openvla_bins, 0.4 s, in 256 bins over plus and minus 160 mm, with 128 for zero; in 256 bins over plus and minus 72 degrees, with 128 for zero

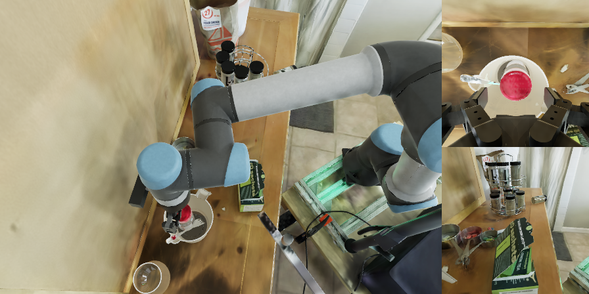R -105 160 733, 0 46 89, 19 -87 45, 76. Camera 891, 0 -46 -89

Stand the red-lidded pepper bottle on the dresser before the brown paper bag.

128 139 149 128 128 128 199
